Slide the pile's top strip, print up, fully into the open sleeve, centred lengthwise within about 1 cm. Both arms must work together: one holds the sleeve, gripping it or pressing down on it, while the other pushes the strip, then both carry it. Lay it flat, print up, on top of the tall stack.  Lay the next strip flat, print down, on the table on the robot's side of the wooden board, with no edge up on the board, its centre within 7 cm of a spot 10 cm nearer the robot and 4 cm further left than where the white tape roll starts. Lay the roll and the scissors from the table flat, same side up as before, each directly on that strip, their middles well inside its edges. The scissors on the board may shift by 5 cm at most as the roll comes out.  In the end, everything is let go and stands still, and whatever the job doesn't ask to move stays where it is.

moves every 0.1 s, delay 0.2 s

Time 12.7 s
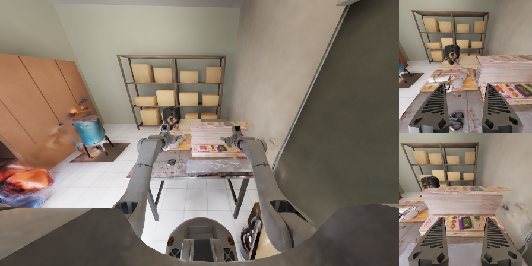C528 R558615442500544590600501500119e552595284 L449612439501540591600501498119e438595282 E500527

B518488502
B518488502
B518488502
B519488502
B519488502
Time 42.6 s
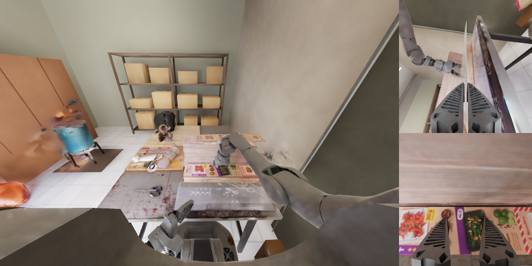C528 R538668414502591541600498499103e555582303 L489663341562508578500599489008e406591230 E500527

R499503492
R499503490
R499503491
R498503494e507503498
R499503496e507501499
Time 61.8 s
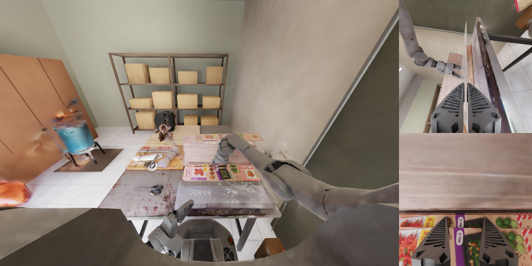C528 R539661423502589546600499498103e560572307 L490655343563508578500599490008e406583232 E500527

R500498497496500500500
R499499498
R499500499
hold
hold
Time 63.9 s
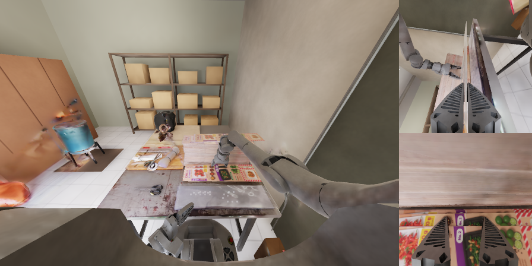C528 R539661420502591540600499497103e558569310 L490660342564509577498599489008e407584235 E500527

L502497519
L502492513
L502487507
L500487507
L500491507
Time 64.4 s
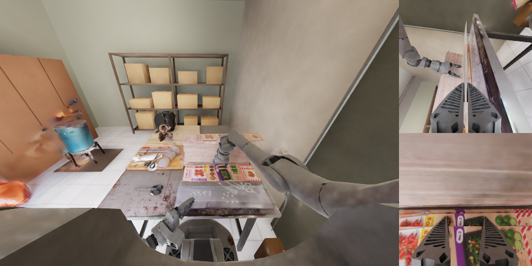C528 R539661420502591540600499497103e558569310 L491659350564509577498599490008e408585239 E500527

L500495514
L500498519
L500499524
L502499523
L502498524
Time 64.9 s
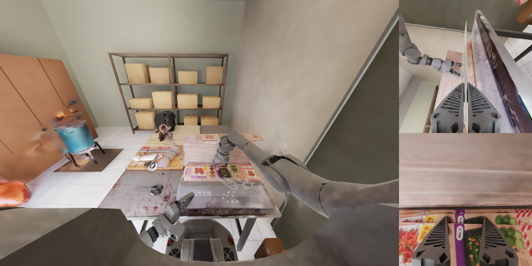C528 R539661420502591540600499497103e558569310 L490656356564509577498599490008e407585242 E500527

L502498523
Re505502499 L502498522
Re505502499 L502499521
R503500501 L502495513
L502492506
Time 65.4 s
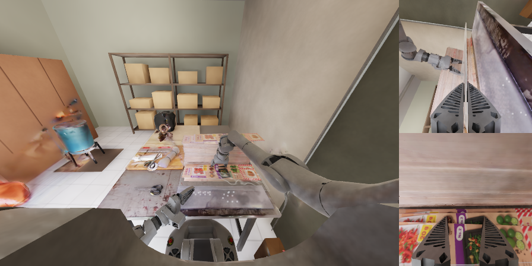C528 R539661420502592540600499497103e558569310 L490656366564509577498599490008e409586249 E500527

R500500498 L501491502
R500500497 L499491502501500499493
R499496497 L499492504503500499493
R499492497500500501500 L499492507505500499493
R500490498 L501493509506500500493
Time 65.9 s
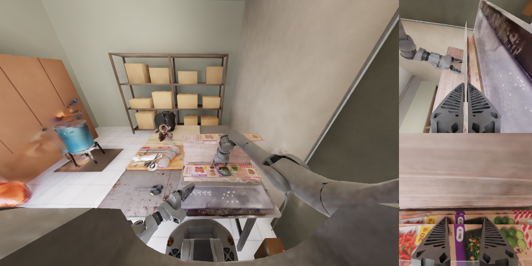C528 R539658421503591541600498497103e559569310 L491653369564508576498600491008e409586251 E500527

R499491497 L501493510506500500493
R499491498 L501493510506500500493
R498490499 L500492511506499500493
R497489500 L500492511505499499493
R497488501 L501493510505500499493
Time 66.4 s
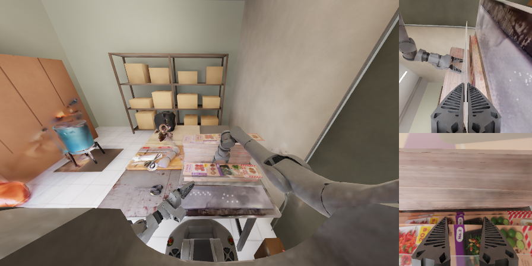C528 R540653421502591541600499497103e560569310 L491651372564501577498600500008e411587255 E500527

R497491501501499501500e505501500 L501494508504500500493
R497493501e506501500 L501495507503500500493
R500496499 L501496505503500500493
R500496499 L501496506503500500493
R499496499 L501496506503500500493
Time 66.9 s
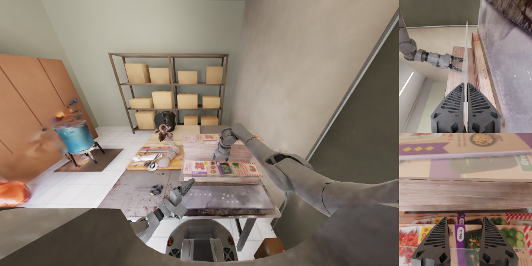C528 R539648422501591542600500497103e561568311 L491648375564496577499600506008e413587259 E500527

R499496500 L501496505
R498495501 L501496505503500500493
R498496501 L501497504
R497498500 L501498503
R497498500 L501499501
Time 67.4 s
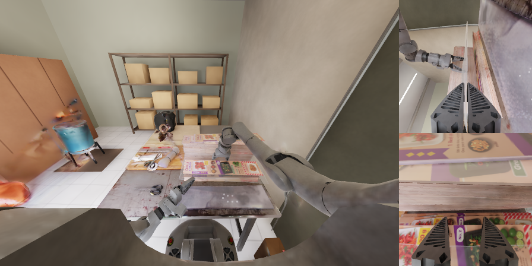C528 R540646421502591542600500497103e561568311 L491647377564493577499599510008e414588261 E500527

R497499500
R498499500
R498499500 L501498501
hold
hold
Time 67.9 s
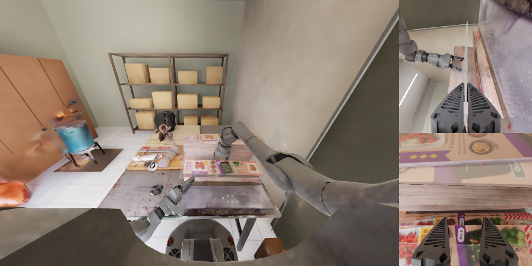C528 R539646421501591542600500497103e561568311 L491647377564493577499599511008e415588262 E500527

hold
hold
R507500500500501500500
R513500500500502501500
R517501499500502502500
R518504497500502503500
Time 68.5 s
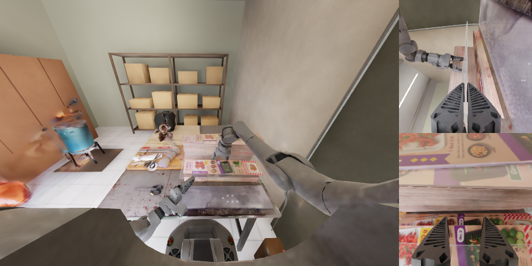C528 R541645422501590543600500497103e562568311 L491647377564492577499599511008e415588262 E500527

R513503494
R509503492
R504503490
R502502489
R500503488e511506493
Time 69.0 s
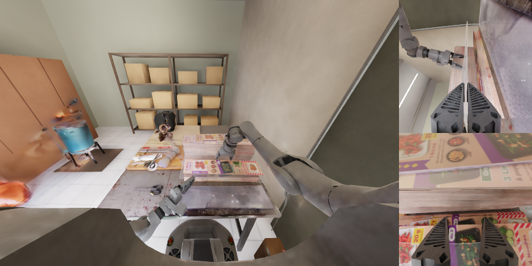C528 R547643421500590543600503495103e567570309 L491647377564492577499599511008e415588262 E500527

R500505488e513506493
R505506491
R502507490
R500508490
R501507491e516503494
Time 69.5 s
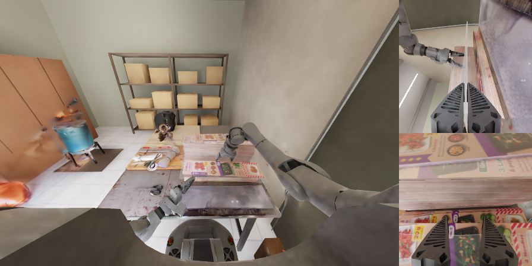C528 R547643416500590543600503495103e571572306 L491647377564492577499599511008e415588262 E500527

R501507490e530498495
R506504494
R509499501
R506499502e510495501
R501494501503501500500e525491499
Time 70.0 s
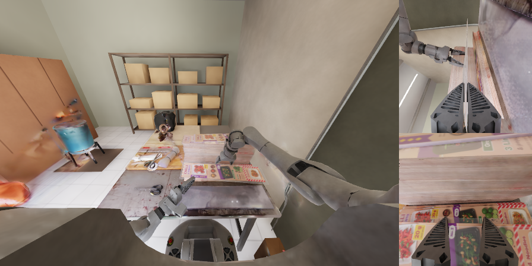C528 R546646411499591542600503495103e580573303 L491647377564493576498599511008e415588262 E500527

R501488502505502500500
R504484503507502499500
R505483504507501499500
R506487505504501499500
R503496503
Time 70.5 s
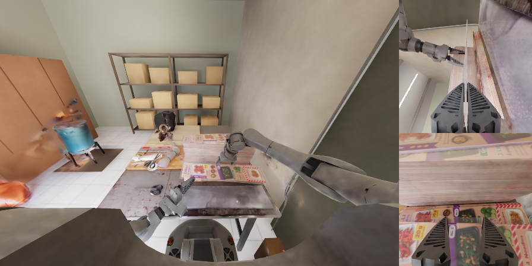C528 R546643410501588548600502495103e591569302 L491647377564493576498599511008e415588262 E500527

R502496505
R500499503
hold
hold
hold
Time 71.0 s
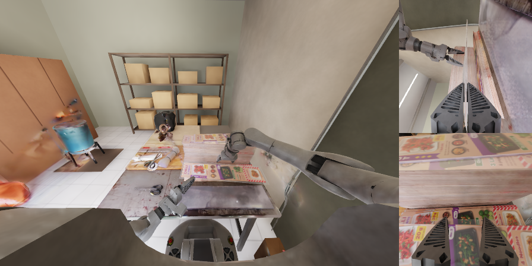C528 R547641411502587550600501494103e595567301 L491647377564493576499599511008e415588262 E500527

hold
R499495506508500500500
R499489512515501499500
R500490508516500498500
R501489508517499497500
R512492500514495495488 L501497501496497499493
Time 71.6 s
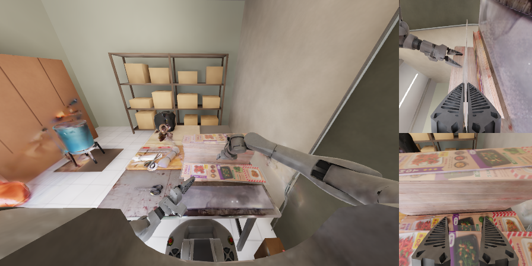C528 R547636415503578562600501494103e598568297 L491647377564493576499599511008e415588261 E500527

R521496491511490493488 L503493501492494498493
R532496486509488491484 L504498495494496499493
R536498482506487490490 L503503493
R526502487503492493495 L499505498
R527501488503492493491 L499503499
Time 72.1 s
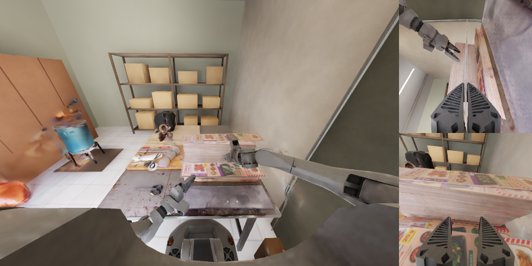C528 R554629415499561579599491508082e611567284 L492644378560496580500600505008e413588255 E500527

R529497486505488492491 L499503499
R525500488503493493495 L500503500
R525502487503493492491 L500502500
R526498485506488490491
R530501480507489488490
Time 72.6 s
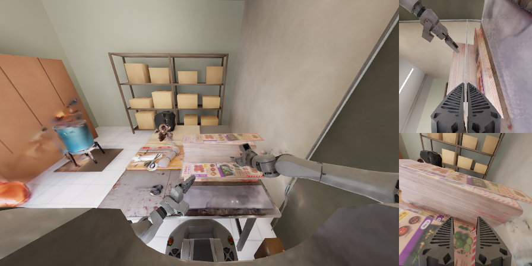C528 R566627410493555583595477523068e623558272 L492645377559497580500600504008e413588254 E500527

R527503478507490487495
R520506477507491486494
R517507477507492485500
R512509476508493485500
R510509476508494485500
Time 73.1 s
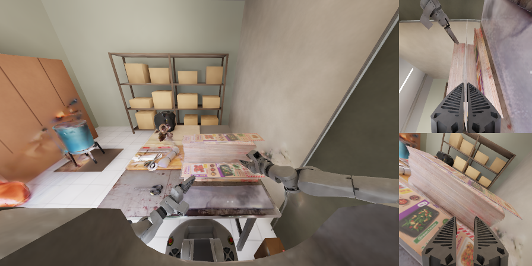C528 R577626402488544589581452535053e629549261 L492645377559497580500600504008e413588254 E500527

R507511475508495485500
R506511476508496485500
R504513476508496485500e497511485
R504513476509496484500e496513485
R504524467507497485500
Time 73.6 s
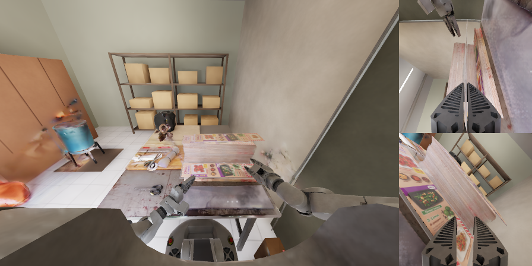C528 R581626393489530595560426531052e630548254 L492645377559497580500600504008e413588254 E500527

R504518472507497485500
R504513476508496484500
R504513476509496484500
R504513476509497484500
R503513476508497485500
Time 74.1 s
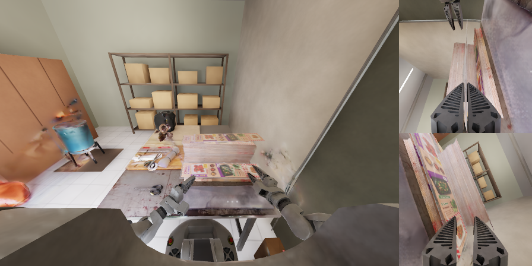C528 R583632381488516598535408519052e628554248 L492645377559497580500600504008e413588254 E500527

R503512477509496485500e489519481
R504512477509496484500e487522479
R503531479505498487500
R501533493503499492500
R500520501502500496500
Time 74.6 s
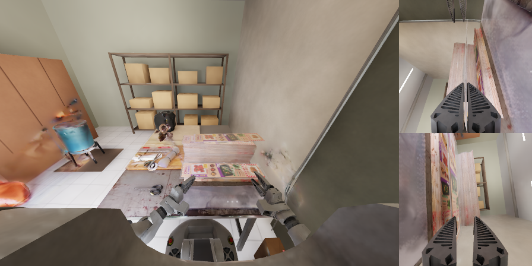C528 R584636371483502599508400504052e623563242 L492645377559497580500600504008e413588254 E500527

R498507510e486518497
R497505514e486516497
R497512508
R497508506
R499500509
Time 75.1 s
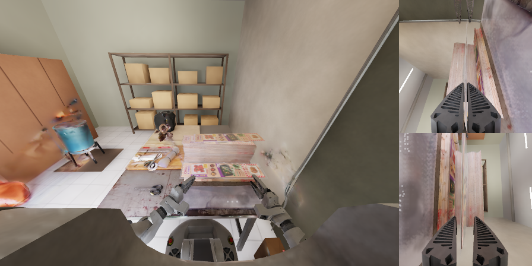C528 R584644374483501599502400501052e616573241 L492645377559497580500600504008e413588254 E500527

R499498509e492508498
R499498509e491508496
R498506501
R498505503
R499501506
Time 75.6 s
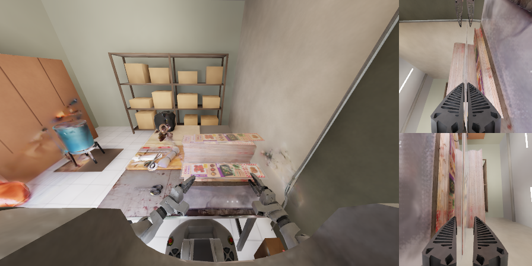C528 R583645378483500599502400501052e613576241 L492645377559497580500600504008e413588254 E500527

R500498506
R500498503501500500472e495504497
R500498502501500500472e495504496
R500504497499500500489
R500503497
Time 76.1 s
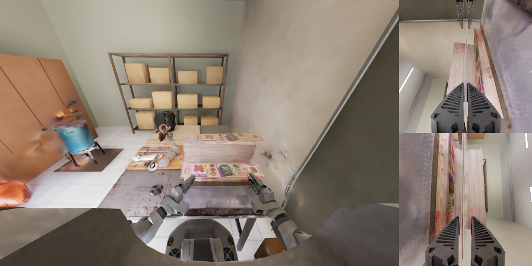C528 R582645380483500599502400500029e611578241 L492645377559497580500600504008e413588254 E500527

hold
hold
hold
R501499501500500500476
R500500501500500500476
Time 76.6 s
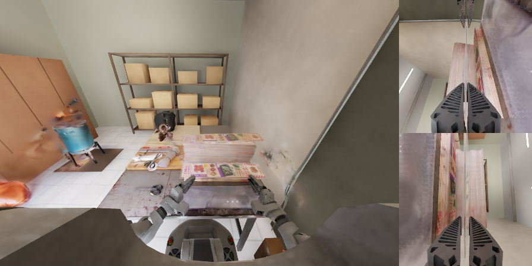C528 R582646379483501599502400501023e611578240 L492645377559497580500600504008e413588254 E500527

R500500500500500500492
R500500500500500500492
R500500500500500500492
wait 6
R501491502 L501490501
R501483503 L502480503
R502468503 L503466503
R503458503e521474490 L504456503500501499493
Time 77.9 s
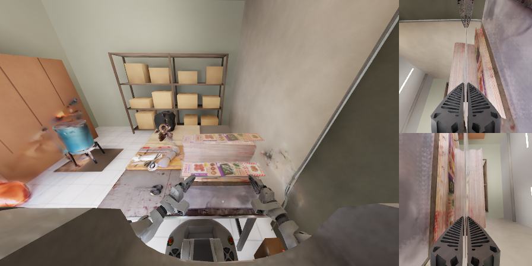C528 R582643380483500599502400500008e613576240 L492642378559497581500600504008e412588253 E500527

R503452502e523469491 L504451502
R503456498499500499492 L504451503
R503456502 L504452506
R503456507 L504452510
R503472518e507486504 L504468521
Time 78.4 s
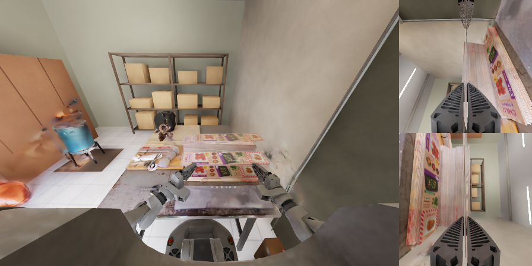C528 R585618383484499599502400499008e623564237 L494618381560496580501600504008e406584247 E500527

R502488528e495510502 L503483530
R504497527 L504489533
R504494533 L504490535
R504494538 L504493538
R503495539e485527517 L503494538
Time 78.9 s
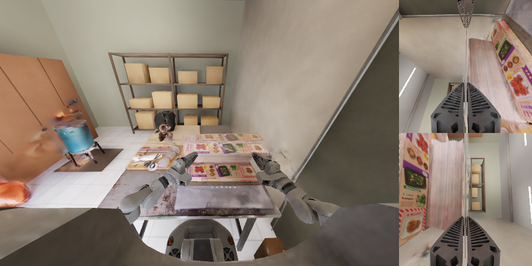C528 R586608392483501599501400501008e626559240 L495607391560497580500600504008e405583252 E500527

R503494540e484525519 L503493539
R504495539 L504494539
R504494539 L504494538
R503493537 L503493536
R503494533 L502494532
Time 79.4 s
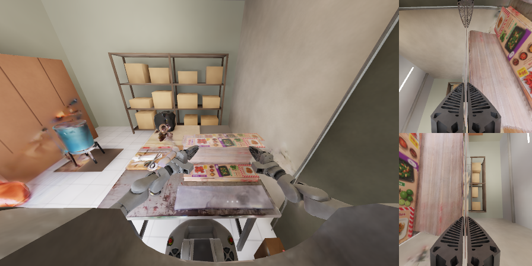C528 R588608412483501599501400501008e619570249 L497607410560497580500600504008e410583269 E500527

R502494528 L502494526
R502495523 L502495521
R501496514 L501496513
R501502508 L500501507
R500508505 L500507504
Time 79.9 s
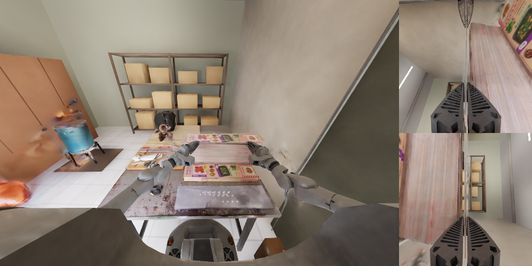C528 R588606424483500599501400500008e613575259 L498606423560497580500600504008e414580281 E500527

R500509504 L500507503
R501507503 L500505503
R501506502 L500505502
R500506502 L500505502
R500504502 L500503501
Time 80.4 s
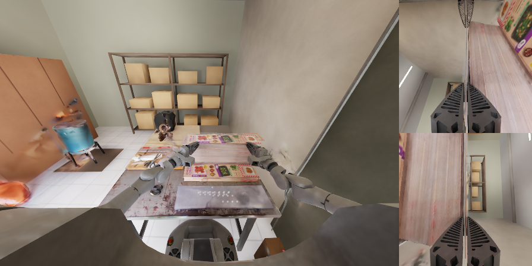C528 R589610426483500599501400500008e611577261 L498609424560496580501600504008e416580284 E500527

R500502502500500500528 L500501501500501500528
R500501502500500500528 L500500501500501500528
R500503502500500500521 L500501501500500500520
R499506501499500500505 L501501500
R498502501
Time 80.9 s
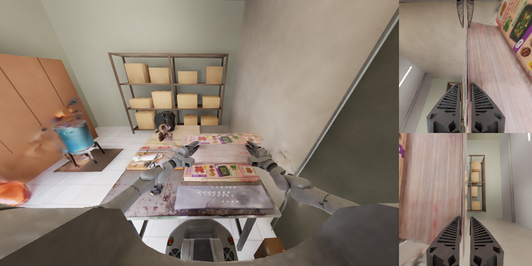C528 R589611426483500599501400500031e610578262 L498611425560497580501600504032e416579285 E500527

R498501501
R498501501
R498501501
hold
hold
hold
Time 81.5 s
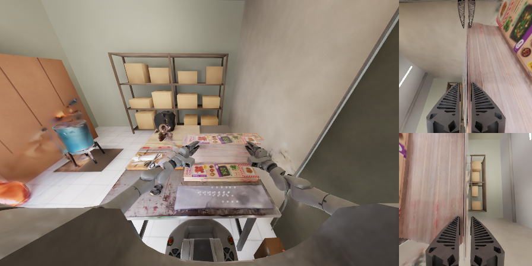C528 R589612426483500599501400500033e611578261 L498611425560496580501600504033e416580284 E500527

hold
R500501489 L500501489
R499501477 L499502478
R499507468498502503505 L493507469497499501500
R496512465496503505505 L489509465494498501500
R496512471496502504500 L491509471495499501500
R492514480493503508506 L484514477490498503509
R487516485490505513506 L473515482484496505509
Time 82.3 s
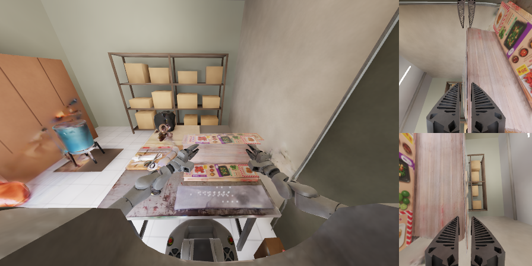C528 R586613415485502599505400503037e614575253 L497611413559499581500600501033e411582272 E500527

R483518487489506515508 L471515481483495506509
R483518488489506515506 L472516480483496507506
R483517490489506515508 L472516481483496506508
R482517490489506515506 L471515483483495506506
R482517490490506515508 L472515483483495506508
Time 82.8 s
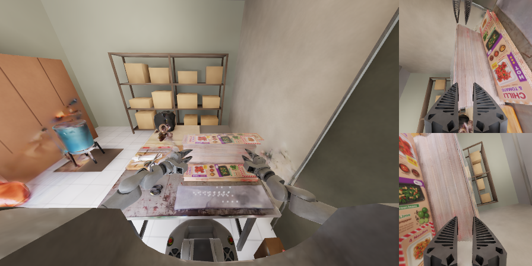C528 R579620409491516598529406518046e613577247 L484618404552526581492596474046e403580260 E500527

R483516490490506515506 L472513483483496506506
R483517490489506515508 L471513484483496506508
R483517491489506515506 L471512485483495506506
R483516492490507515509 L471510486483495506508
R484514494490508515506 L471508487484495506506
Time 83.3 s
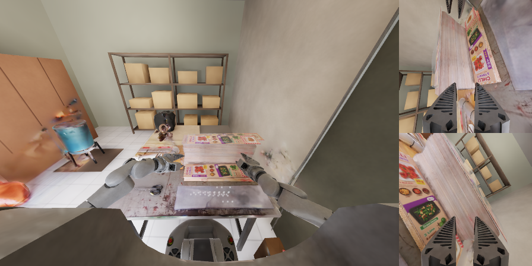C528 R569628404494533594554422531057e607582246 L470627395541556572486582444056e397575258 E500527

R483512496490509515508 L471509489484495506508
R483512497491509514506 L471510489484496506506
R483512499491509514509 L472513489484496506509
R483512500491510514507 L471514489484495506507e490476528
R483511501491511514510 L471515489484495506509e489472530
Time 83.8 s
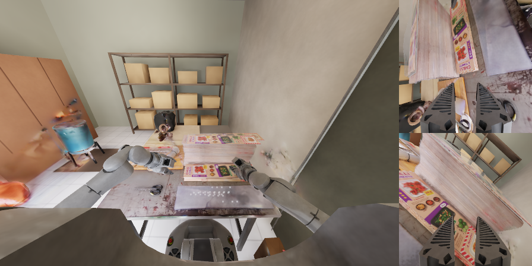C528 R560636401496548587576445534069e596589248 L456634387529580553484559421068e394570265 E500527

R484512502492511514507 L464513493484495507506
R491507502495507508500 L478505498491497504500
R491508502495507507507 L482507498492497504507
R489511502493510510507 L477518490486496505507e495470529
R491508502495508508500 L480509497490496504505e494469525
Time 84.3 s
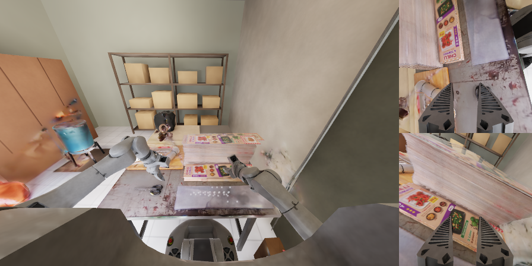C528 R552642401498559581590466527080e580595254 L444643381518593533486535408077e392561277 E500527

R489508503494508508506 L471500506493495505508
R489511502493510509506 L475511497489496505507
R489507502495508507500 L479507499491497504500
R490507502495507507507 L481501505494497503506
R492508502495507507507 L485506500494497502506
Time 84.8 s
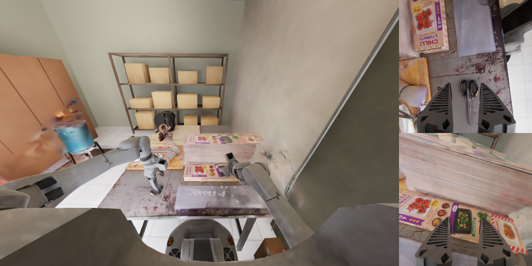C528 R547646402501567574597481516089e565596261 L435653375509599512489513401087e392551290 E500527

R492507501495506506500 L487506500494497502500
R493506500496505505500 L492505500495498501500e507487517
R496504501497504503500 L495500503497499501500
R496504500497504503505 L497499506
R497504500498504503505 L501504502
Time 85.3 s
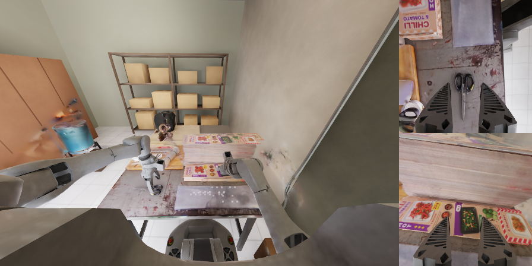C528 R543650403501573569599492507095e554595265 L428658373505600501493501400092e395544298 E500527

R496505500498503504500e496498506 L501506500e502490508
R497505501497503504500e497498507 L500507500e502487509
R500503502498504502500 L497498508
R498503501498504502500 L498500506
R498503500498502502500 L500503501
